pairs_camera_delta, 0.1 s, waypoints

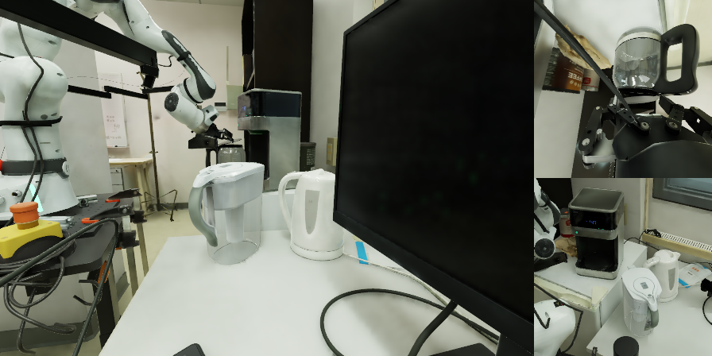R -203 -171 1146, 41 31 86, -91 2 42, 88. Camera 221, 0 -98 -19

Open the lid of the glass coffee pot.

position x=+2 y=+10 z=+4 rotation rx=+0.8 ry=-1.2 rz=+0.9 grip=-1
